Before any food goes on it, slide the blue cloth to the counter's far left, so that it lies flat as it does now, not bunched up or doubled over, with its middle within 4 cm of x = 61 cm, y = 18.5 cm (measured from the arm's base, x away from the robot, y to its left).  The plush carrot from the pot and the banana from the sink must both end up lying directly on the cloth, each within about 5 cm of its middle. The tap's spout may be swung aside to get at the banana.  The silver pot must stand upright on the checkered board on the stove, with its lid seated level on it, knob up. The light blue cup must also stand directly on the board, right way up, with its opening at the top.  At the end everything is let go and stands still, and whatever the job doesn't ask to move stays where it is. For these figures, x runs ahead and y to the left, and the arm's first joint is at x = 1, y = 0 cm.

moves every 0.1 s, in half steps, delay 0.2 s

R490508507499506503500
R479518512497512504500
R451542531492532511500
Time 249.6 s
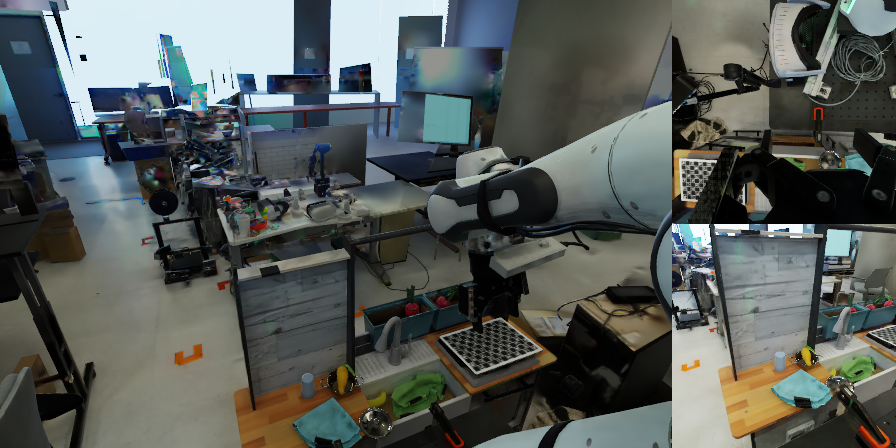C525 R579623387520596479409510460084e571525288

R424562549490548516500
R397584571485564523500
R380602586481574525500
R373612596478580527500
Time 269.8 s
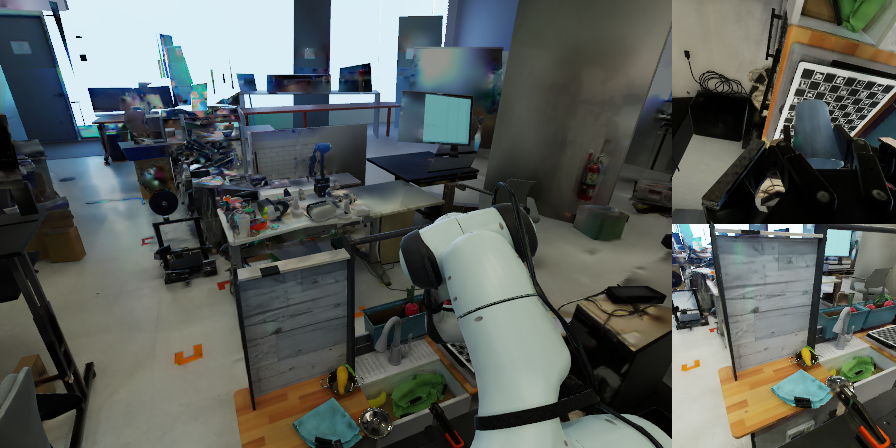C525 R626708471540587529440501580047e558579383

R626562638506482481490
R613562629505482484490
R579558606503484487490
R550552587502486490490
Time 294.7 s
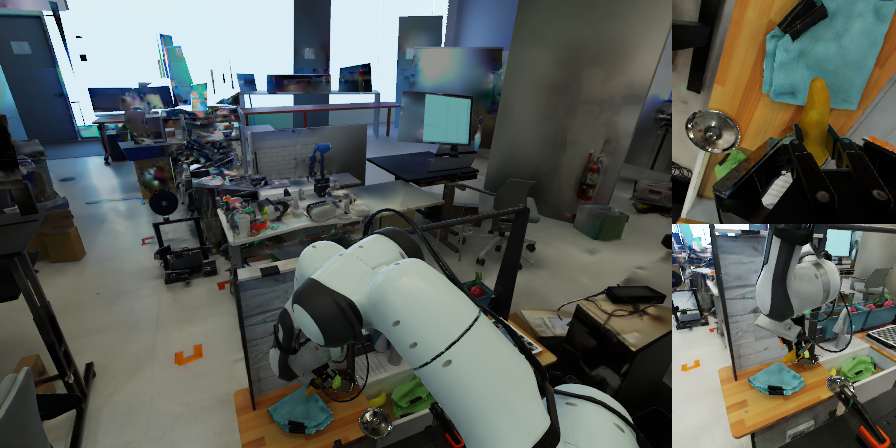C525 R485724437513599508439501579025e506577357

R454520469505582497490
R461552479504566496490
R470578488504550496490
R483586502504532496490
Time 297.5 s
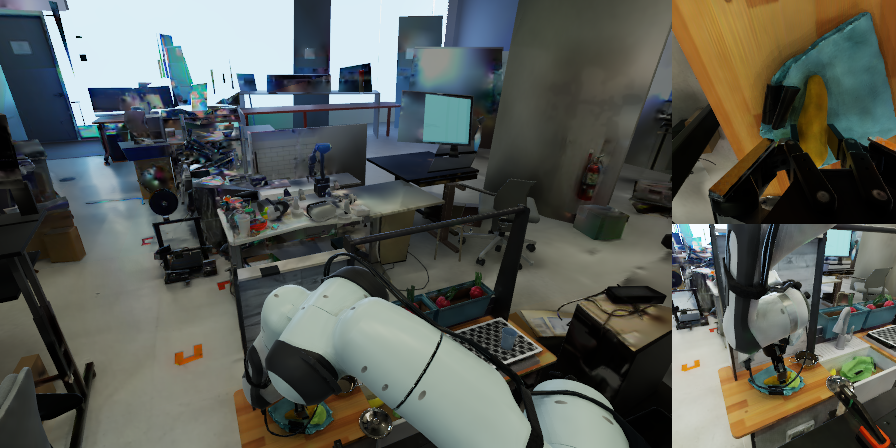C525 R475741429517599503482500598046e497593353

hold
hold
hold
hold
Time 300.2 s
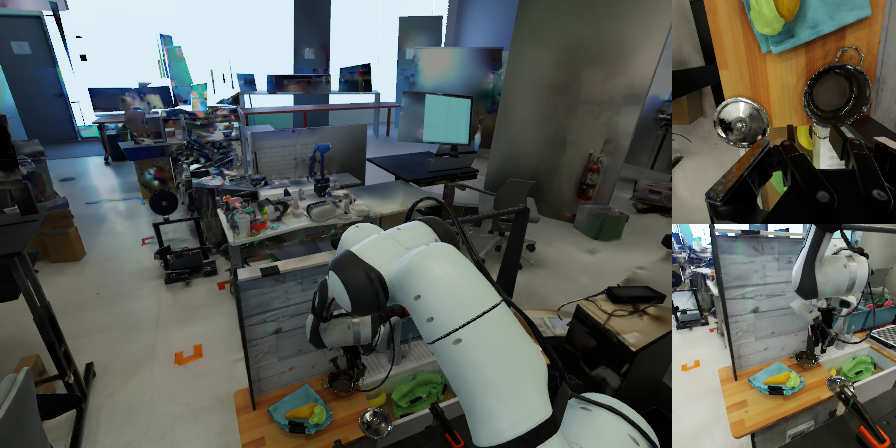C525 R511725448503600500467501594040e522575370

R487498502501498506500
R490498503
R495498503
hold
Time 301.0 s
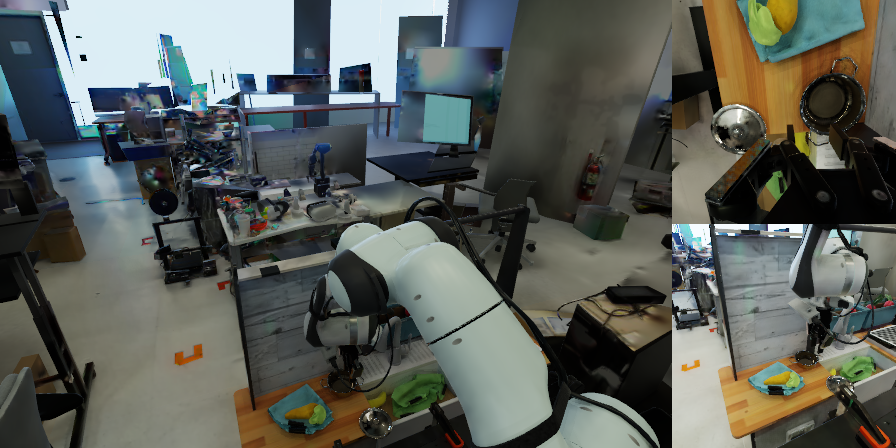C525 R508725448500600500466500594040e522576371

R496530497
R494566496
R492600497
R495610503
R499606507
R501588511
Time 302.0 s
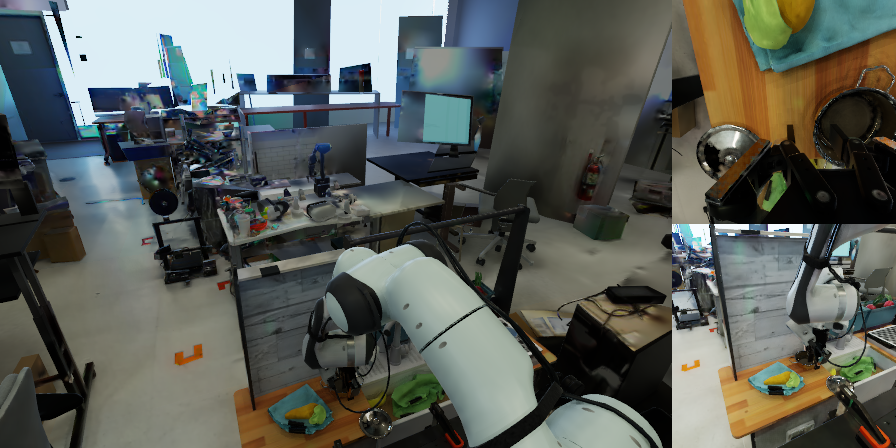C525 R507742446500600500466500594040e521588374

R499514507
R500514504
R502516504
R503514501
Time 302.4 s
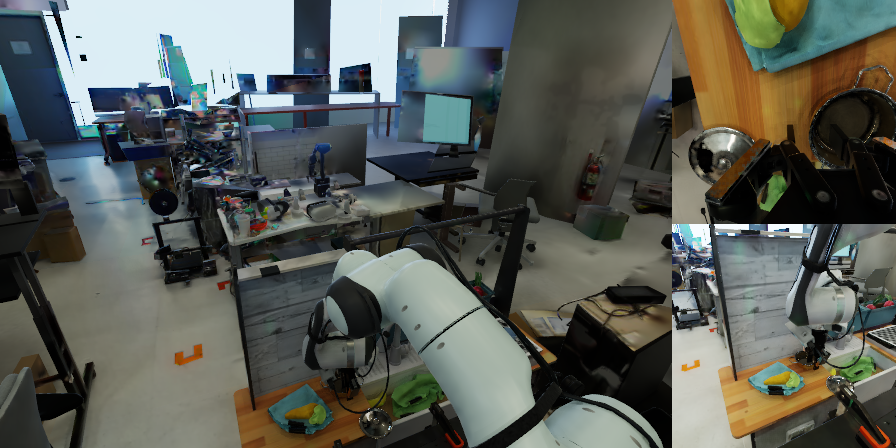C525 R507743447500600500466500594040e521590375

R503512501
R501506502
hold
hold
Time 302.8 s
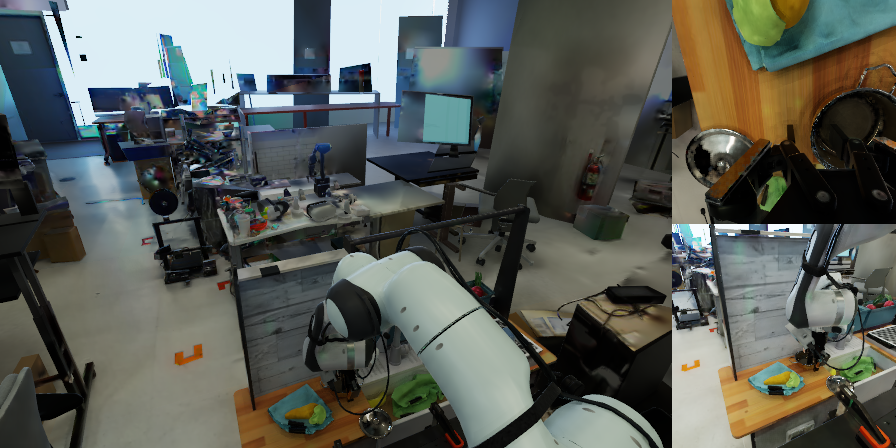C525 R507745447500600500466500594040e521591375

hold
hold
hold
hold
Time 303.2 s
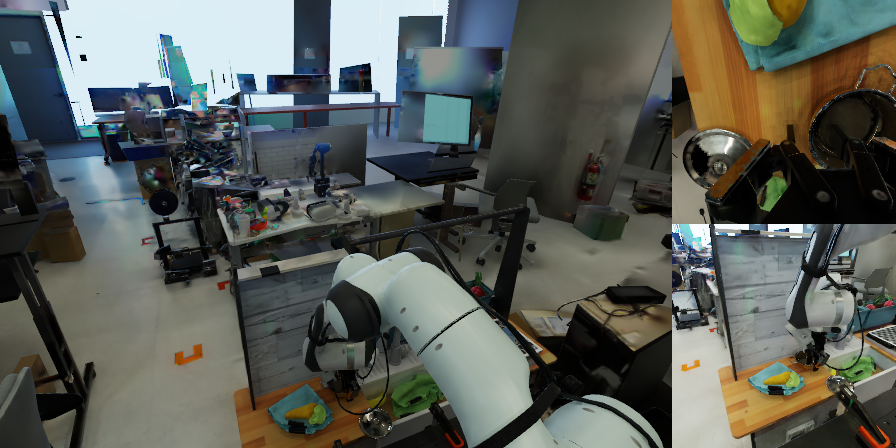C525 R507745448500600500466500594040e521592375

R501498497499502498460
R501498497499502498460
R501498497499502498463
R501498497499500498472
R501498497499500498482
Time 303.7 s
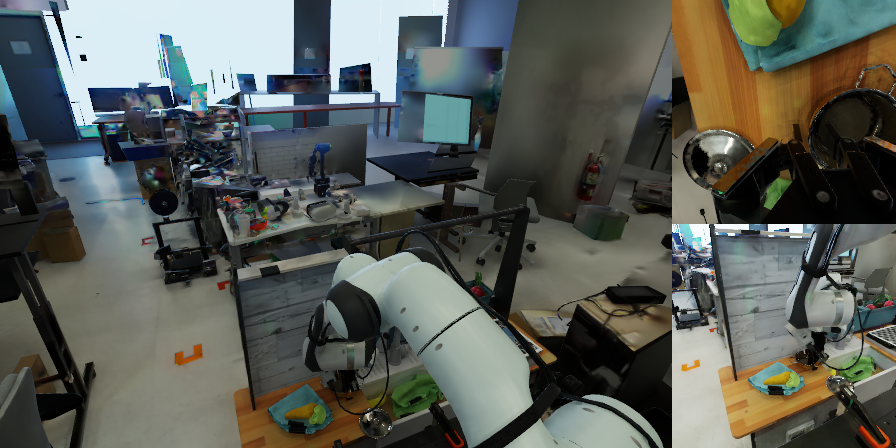C525 R507745448500600500467500594018e521592375

R501498497499500498490
R505500497499500498490
R505500497499500498491
R505500497
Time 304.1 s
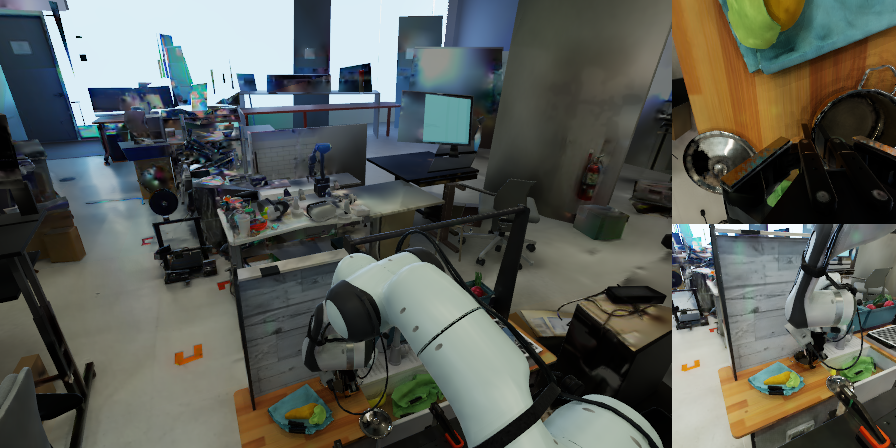C525 R507745448500600500467500594009e521591375

R505500497
R505500497
R504500498
R504486496
R505472493
R513436471
R519402453
R540384436
R555378426
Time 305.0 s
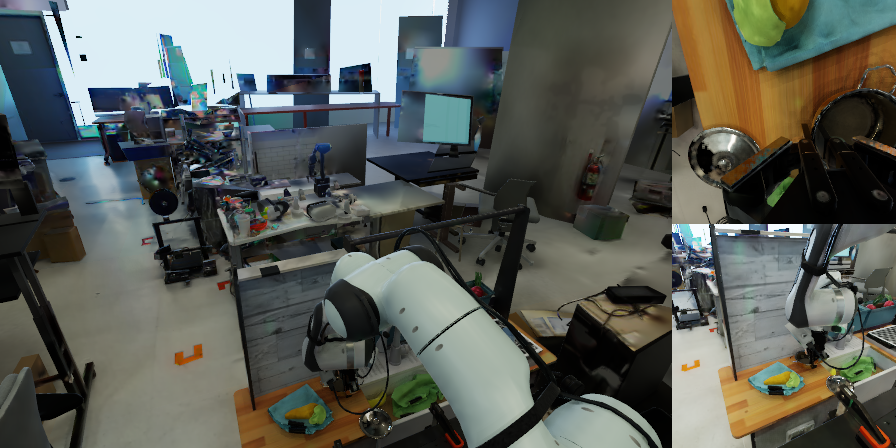C525 R509741446502600500467501594009e521587373

R593402436
R627428450500494504491
R658454471501494506491
R674468490501494506491
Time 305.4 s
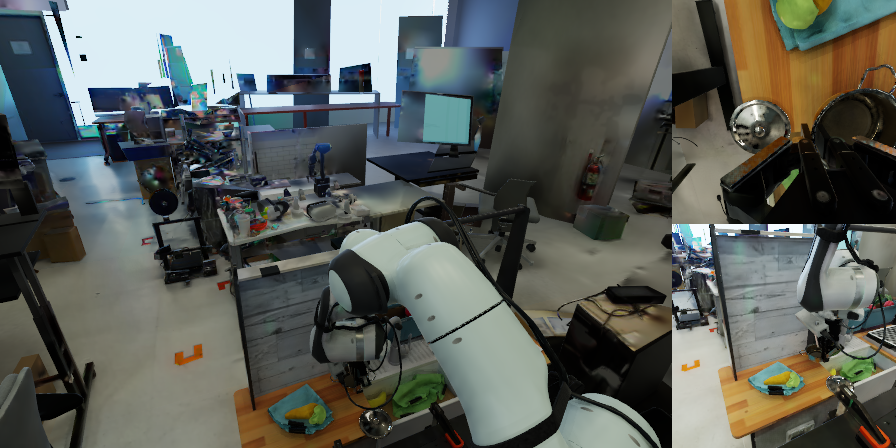C525 R524728438503600498469503595009e527572372

R674474514504494507491
R664476533504494507491
R653476552504492507491
R646478564503492505491
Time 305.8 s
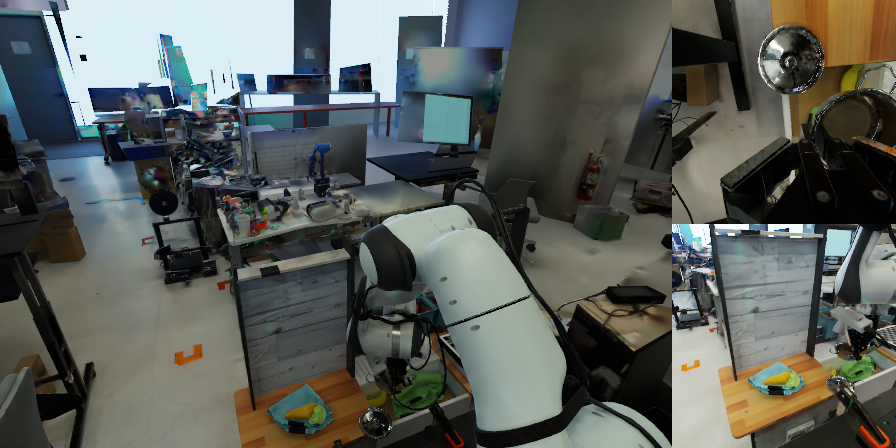C525 R551726438504600497470504595009e539568375

R645480573500492504491
R649482580500490504491
R654488587499490503491
R660496588499490503491
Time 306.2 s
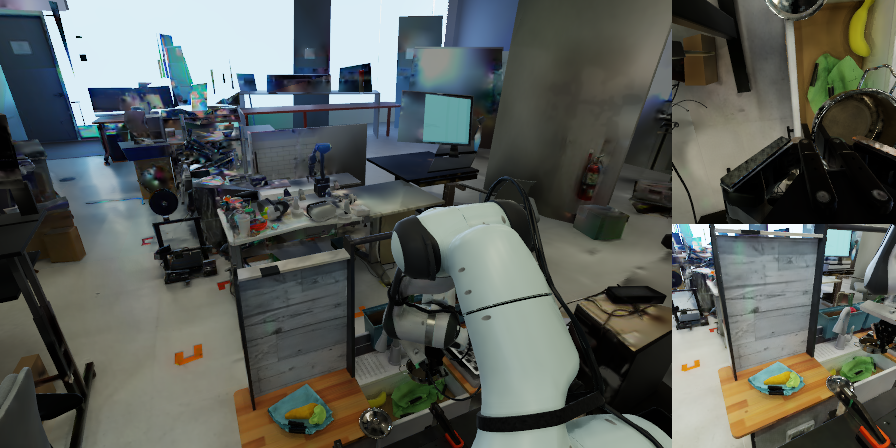C525 R575722445503600497471504596009e552568378

R660504593499490503491
R660508597499490503491
R656510604501490502491
R654512609501488502491
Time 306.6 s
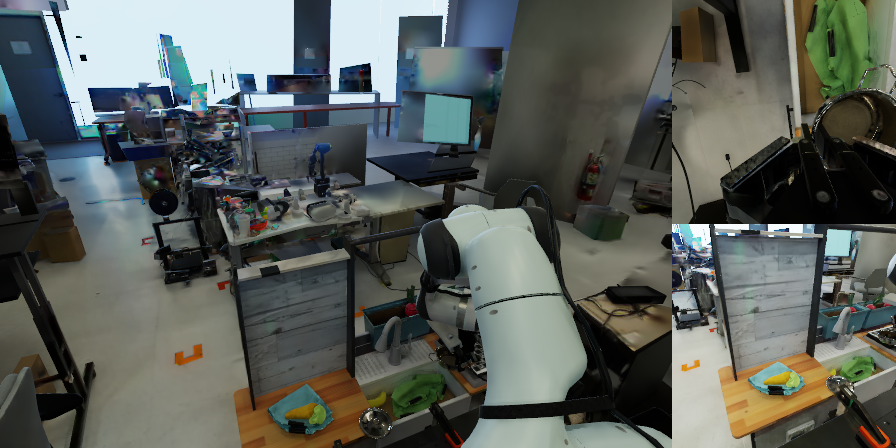C525 R600720454502600496471505596009e564574382

R629524599501488502491
R607538590503488501491
R569564568503490501491
R538582550502490499491
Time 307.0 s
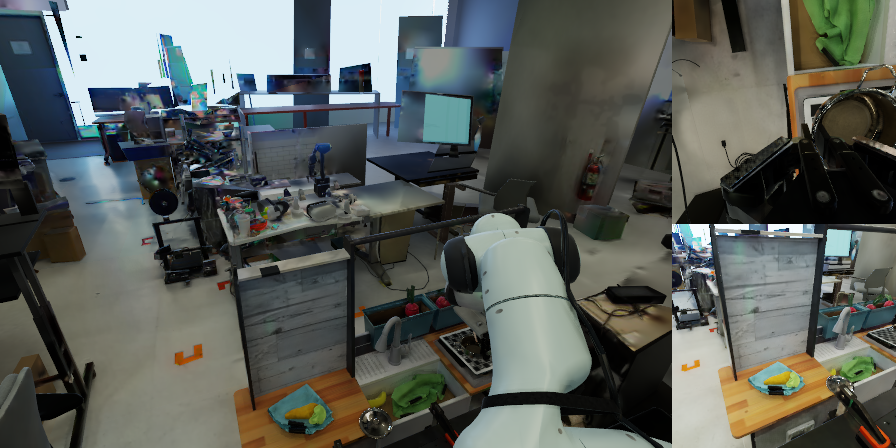C525 R622720465501600495471505596009e575585384

R514578538502490499491
R503566530503490501491
R500540527503492501491
R503518525504494503491
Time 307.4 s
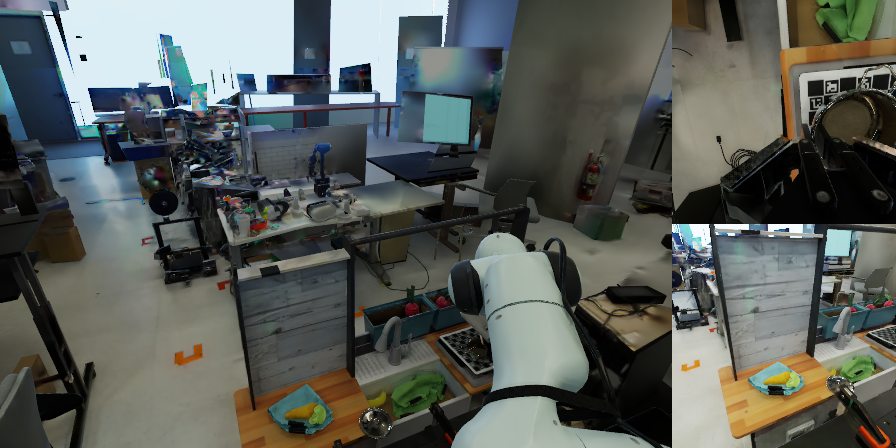C525 R626731469503600494469506595009e579597386

R505504524504494503491
R504502518504496503491
R504504513
R502504513
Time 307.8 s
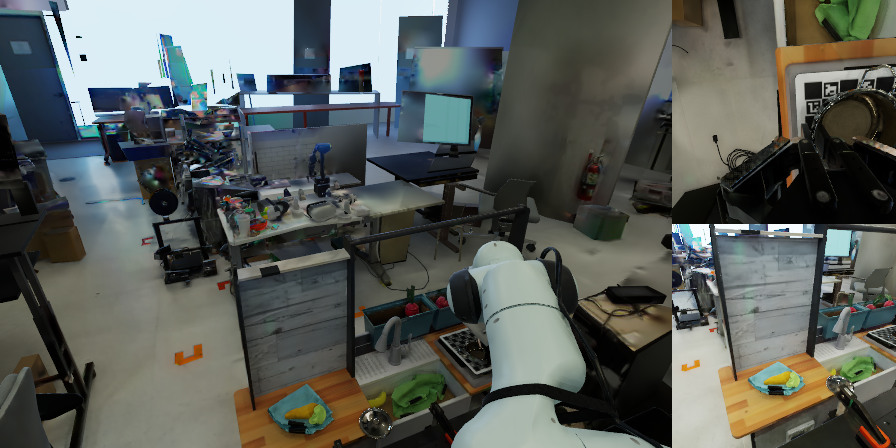C525 R626732470503600495468506595009e580600386

R501504511
R502502508
R500502504
hold
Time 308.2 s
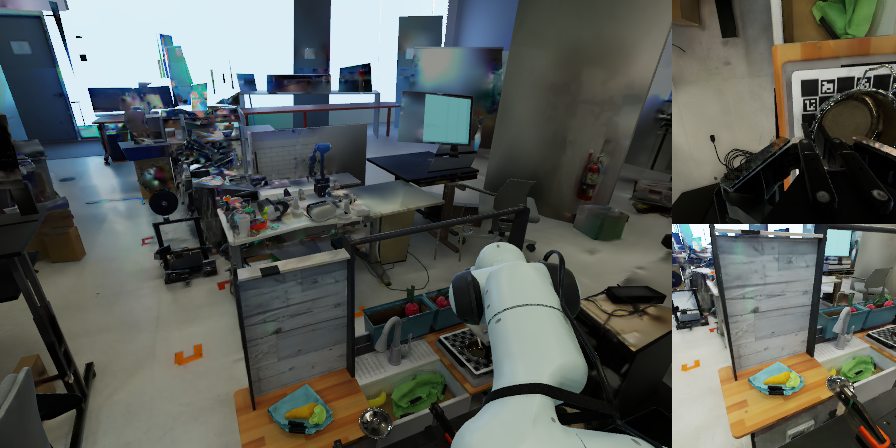C525 R627733472502600496468504595009e581601386

hold
hold
hold
hold
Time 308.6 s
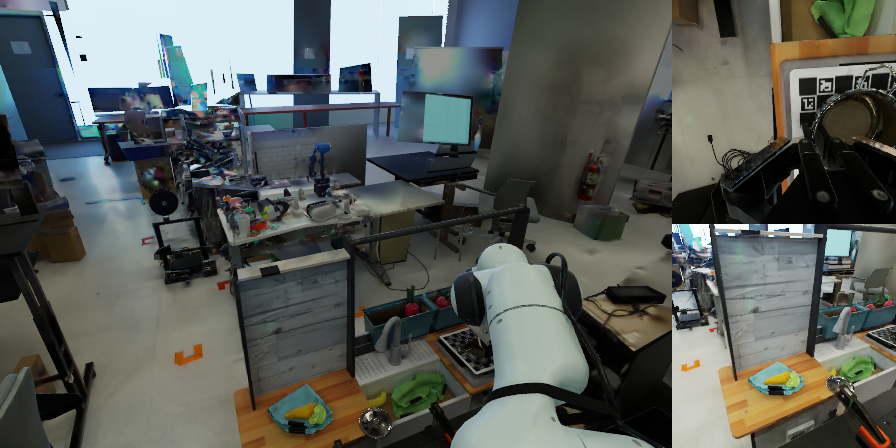C525 R627733472502600496467504594009e582602386

hold
R499498498500500500530
R499498498500500500530
R499498498500500500529
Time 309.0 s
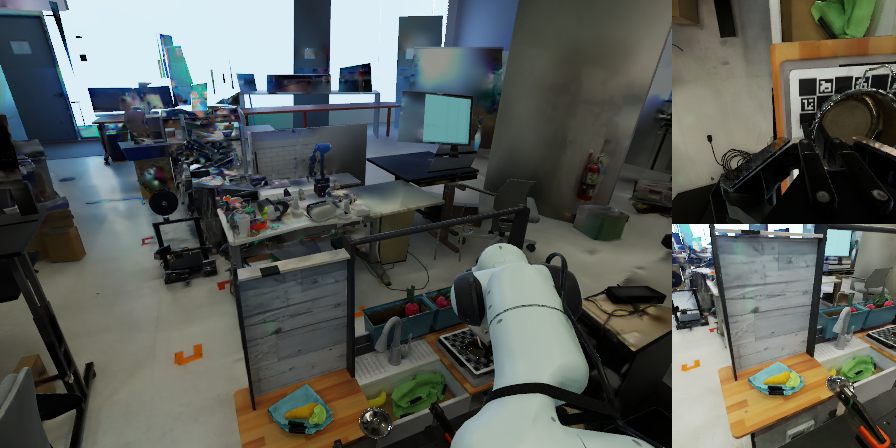C525 R627733472502600496466504594009e581602386

R499498498500500500520
R499498498500500500511
hold
hold
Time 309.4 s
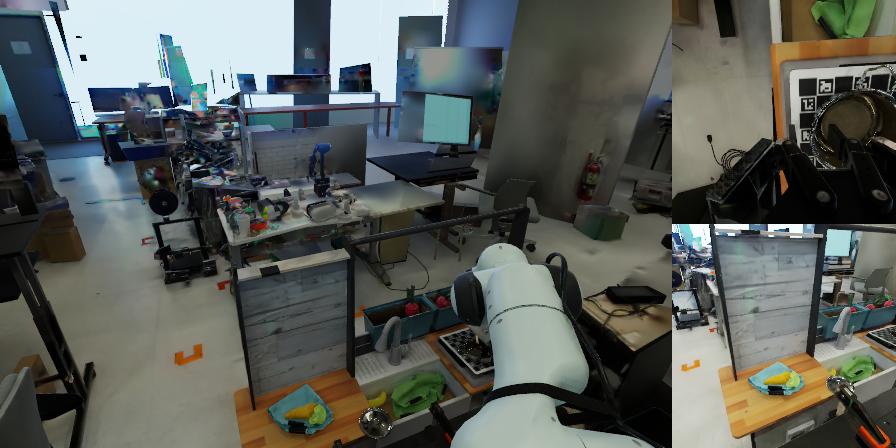C525 R627733472502600496466504594039e581602386

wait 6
R499484498
R499470498
R496440496
R489414492
R462420477498492501500
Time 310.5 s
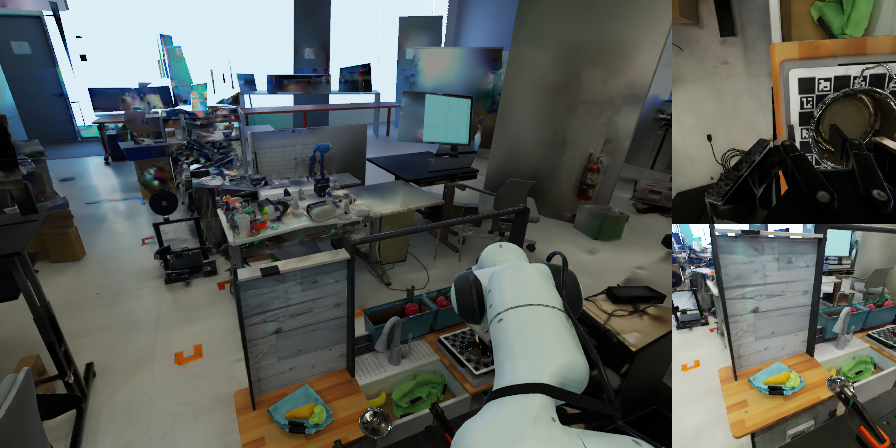C525 R627729473502600497466503594039e581597386

R436434460497486499500
R394462434497478499500
R364486420501472497500
R343498408503466496500
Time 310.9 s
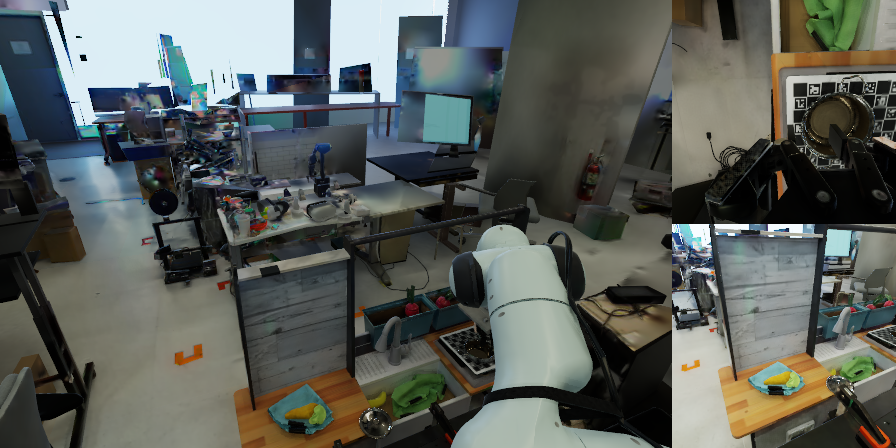C525 R620720471501600497461503592039e576588385

R335500401503464496500
R337494400503464496500
R342490402505464497500
R346488409505464497500
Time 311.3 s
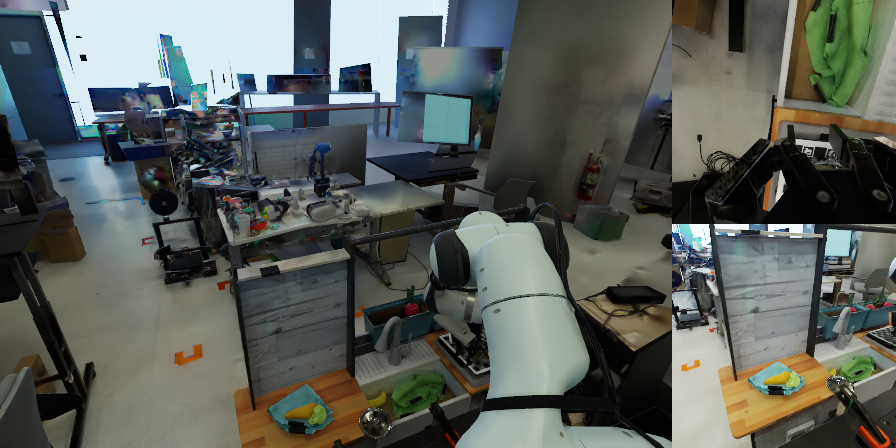C525 R591723457501600497443503582039e564575382

R350490414505464497500
R351496420507466496500
R352502426508466498500
R351508433508468498500
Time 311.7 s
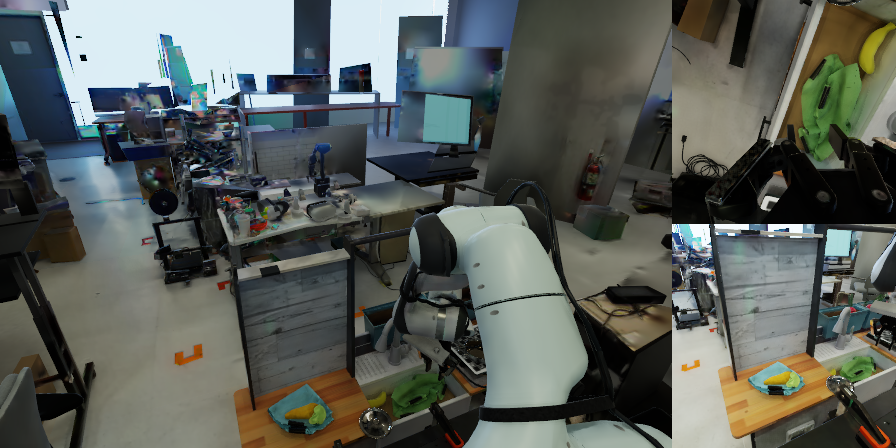C525 R568723445502600499430502572039e554568379

R352514439508468498500
R364516451507472496500
R376516461507476496500
R411512477508484498500
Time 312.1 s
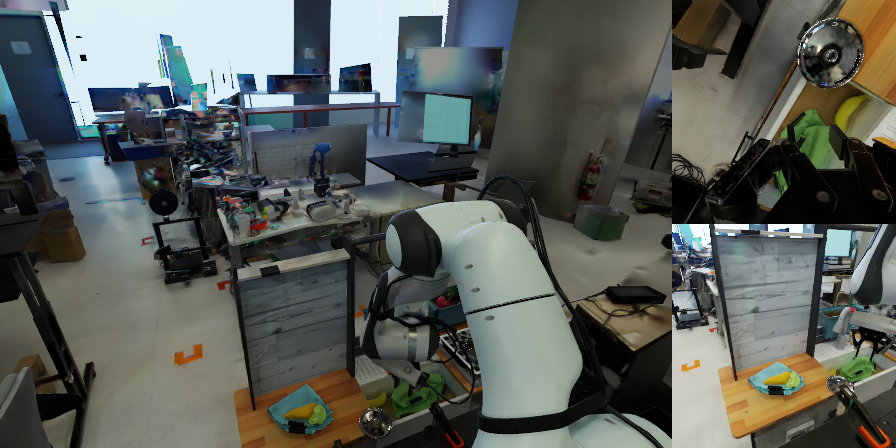C525 R543726433501600500418501557039e544565375

R440510492508492498500
R477508507506498499500
R500506518506504499500
R509506522506506499500
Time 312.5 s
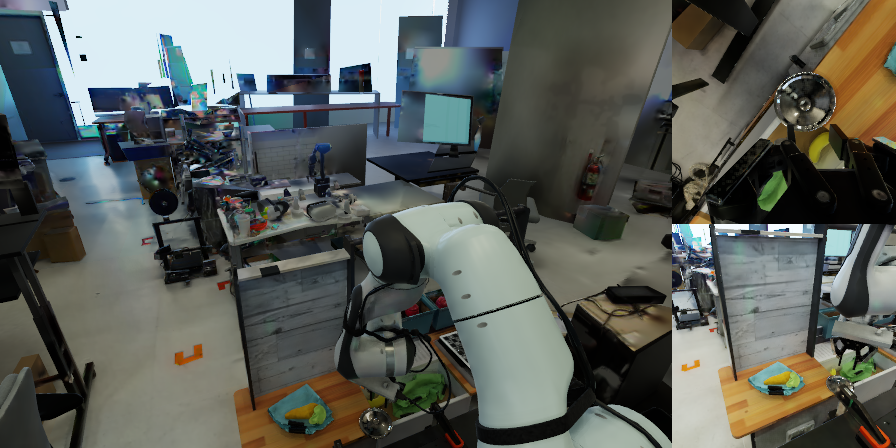C525 R529727427502600501412501548039e536565373

R510506524506506499500
R509506522506506499500
R509506522506506499500
R508506521504506498500
R505508515
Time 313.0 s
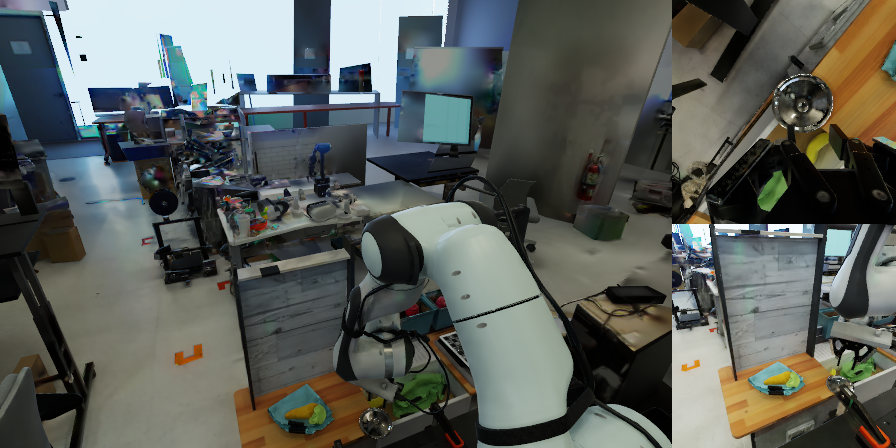C525 R529727428502600503413500549039e536565372

R502506513
R497506508
R496504506
hold
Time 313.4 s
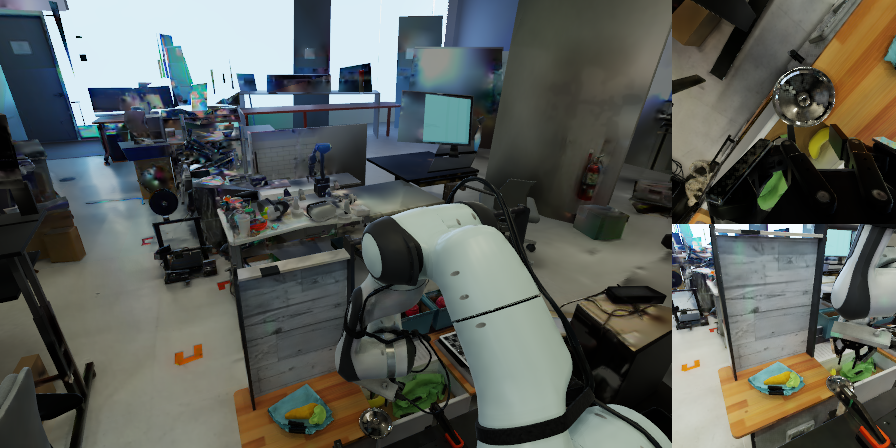C525 R530728429502600503414500551039e536566373

hold
hold
R498498496
R500498496
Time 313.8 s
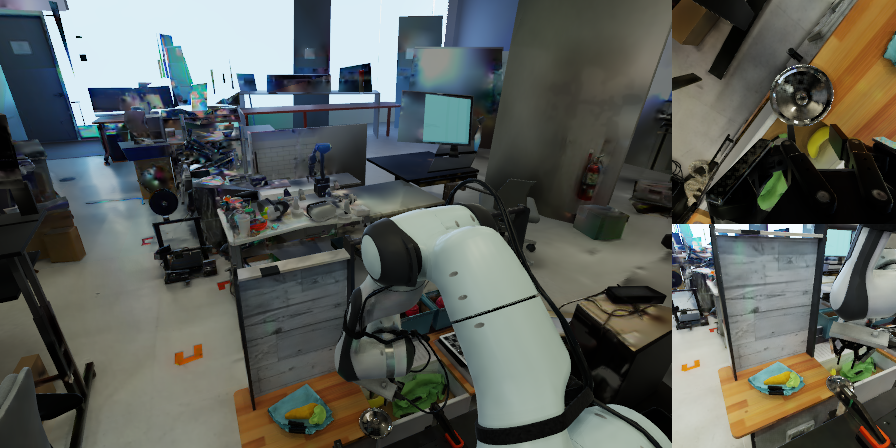C525 R530729430502600504414500551039e535568374

R500498496
R500498496
R500498496
R500498496
R500498496
R498512492
R496528488
R494562483
R490590480
R489594487
R490590498
R493572508
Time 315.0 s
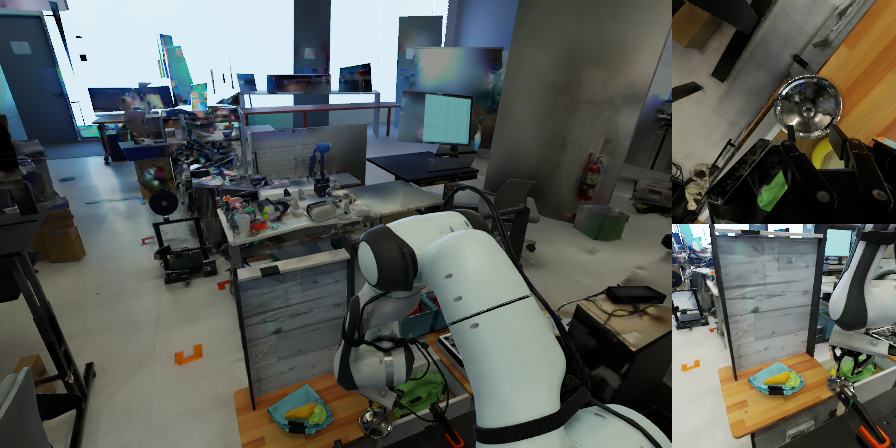C525 R529738425504600502413502550039e534574376

R493554517504502504500
R493534517504504504500
R493518517504504504500
R494510514503504505500
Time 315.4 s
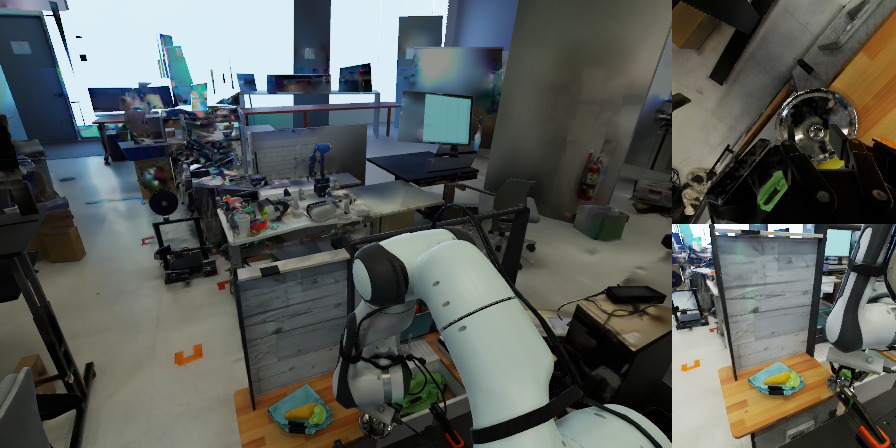C525 R529746425504600502413502549039e533581378

R495506512
R495504509
R495506509
R497506508
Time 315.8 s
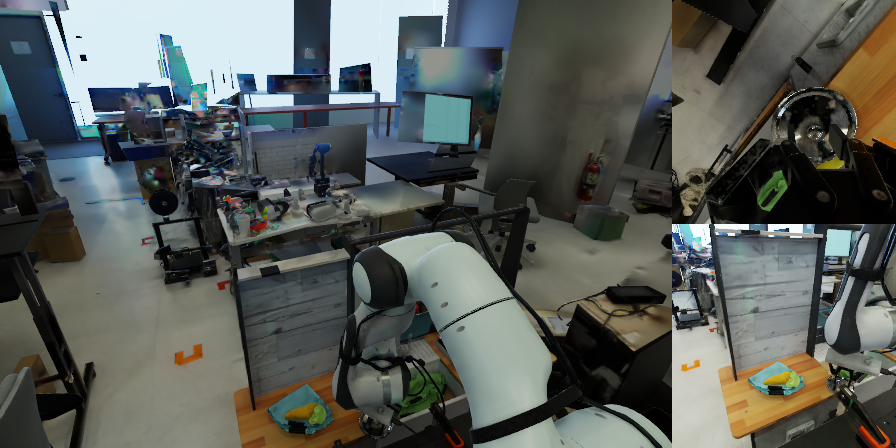C525 R529746426504600503413502550039e533582379

R498504505
hold
hold
hold
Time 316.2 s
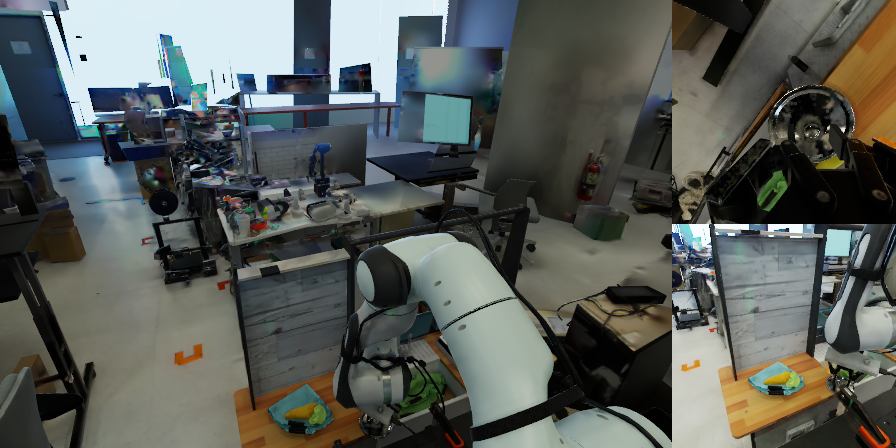C525 R529747427502600503414500551039e535582380

hold
hold
hold
hold
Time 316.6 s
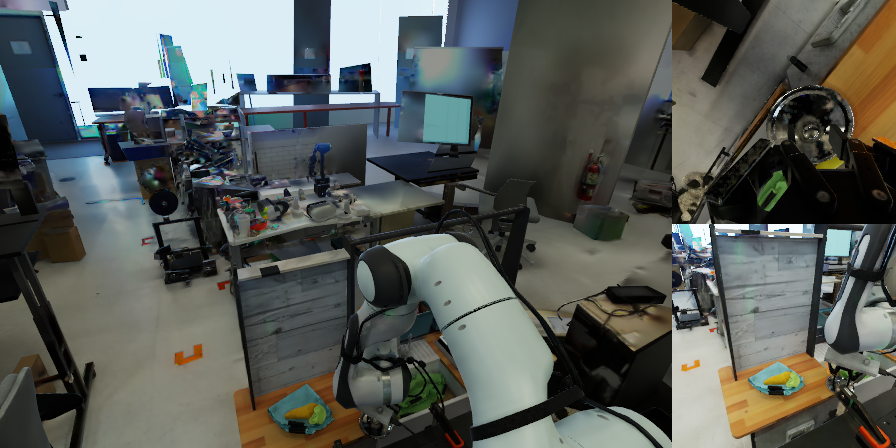C525 R528747426502600503414500551039e535583380

R502498499501498497460
R502498499501498497460
R502498499501500497464
R502500499499500498474
R502500499499500498482
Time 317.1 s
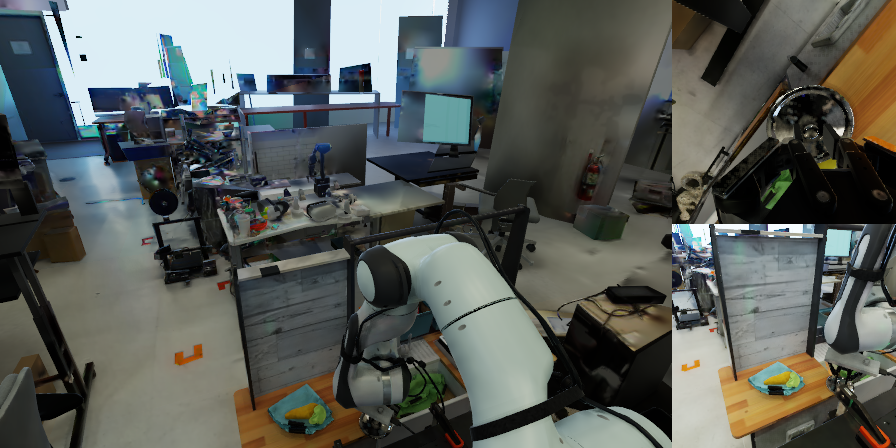C525 R528747426502600503414500551017e534583380

R504500498499500498483
R504500498500500500483
hold
hold
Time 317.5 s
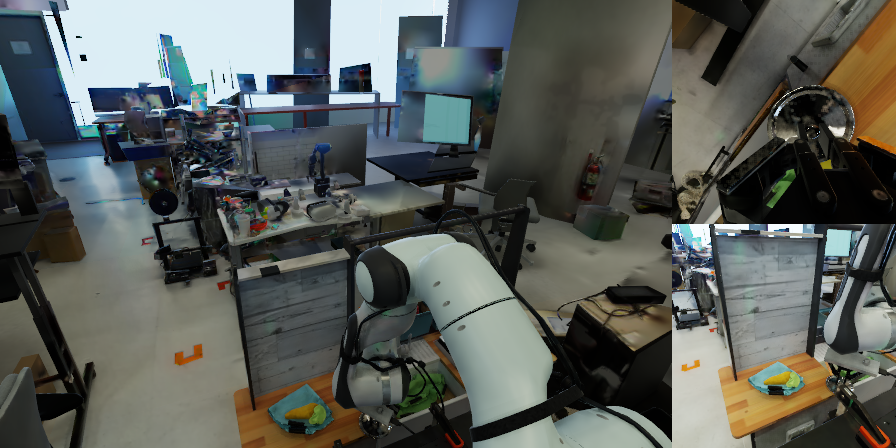C525 R528747427502600504414500551017e534582379

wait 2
R502486499
R502474499
R504434500
R504396500500498500490
R525370510498488501490
R546360515496478500490
R586382529493462499490
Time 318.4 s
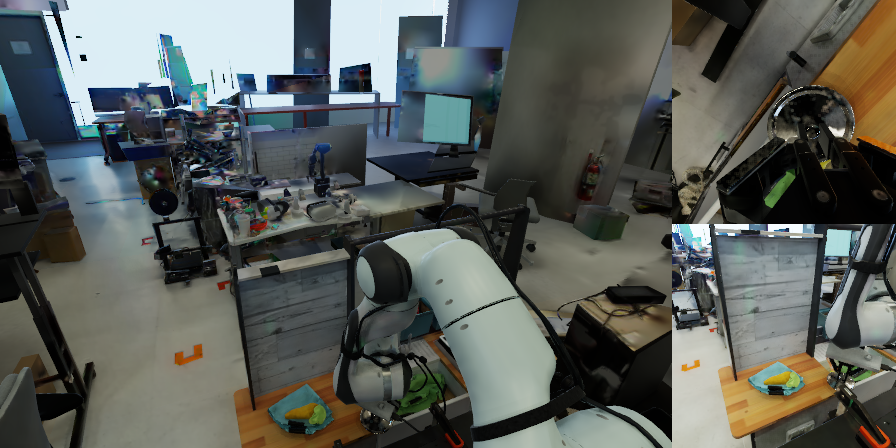C525 R530737430502600506412499548017e537575377

R620408543491450500490
R646436557491444500490
R661456568491440500490
R654468578494440501490
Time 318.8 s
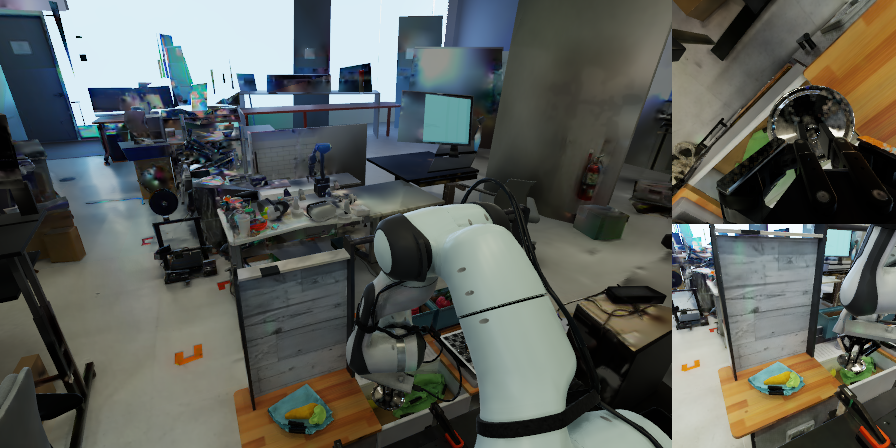C525 R544725436502600505405501530017e546566376

R644472587495442503490
R636476594495446503490
R634480599495448503490
R636486603496452502490
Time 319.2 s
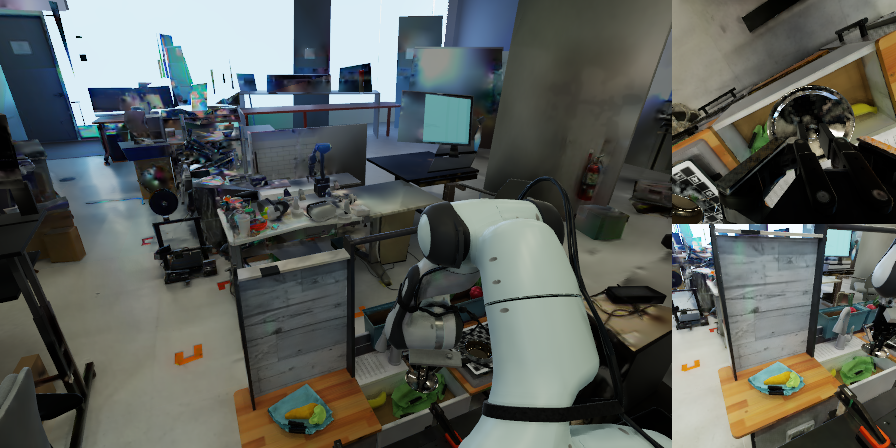C525 R572720449501600502400501499017e565566378

R639492605496454502490
R631498598496460500490
R622500594496464500490
R591504576497472499490
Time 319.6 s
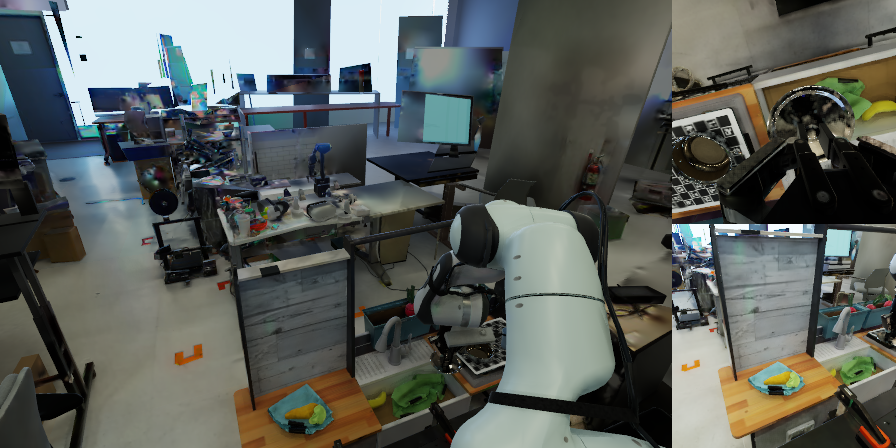C525 R591717461500600501402500479017e576570379

R563506560497480499490
R535508539497488499490
R516508523497492499490
R507504514
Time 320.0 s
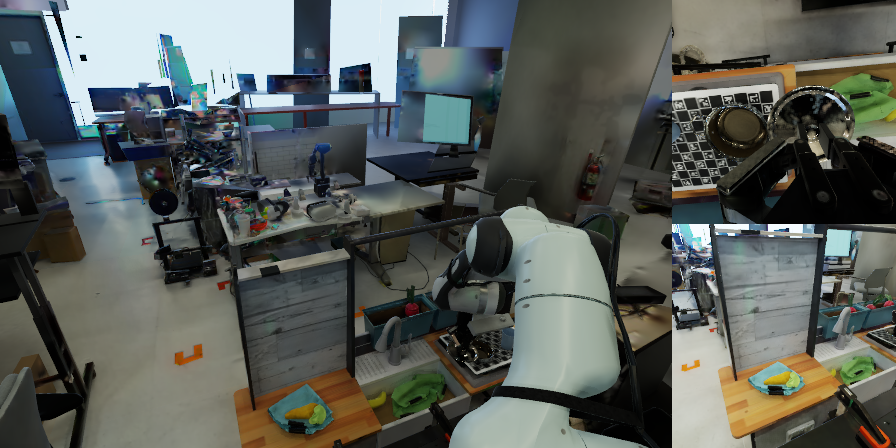C525 R602717469500600501405500469017e583576380

R506502508
R510498506
R513498505
R511498504
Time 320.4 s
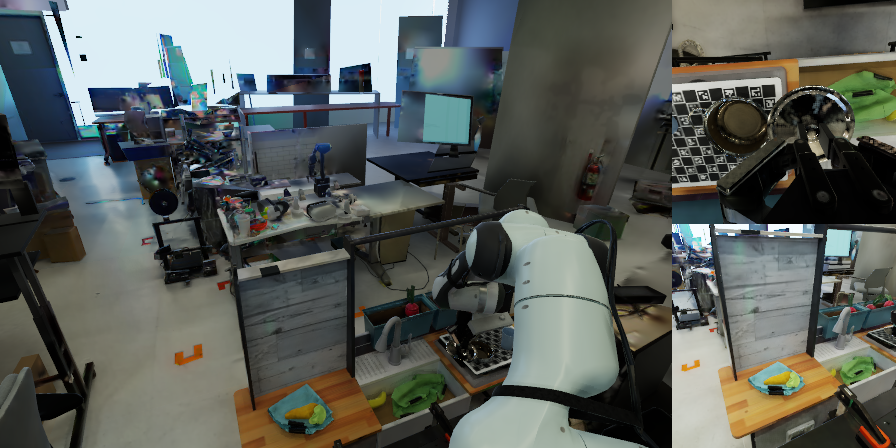C525 R602717470499600500406500467017e584578381

R508500503
hold
hold
hold
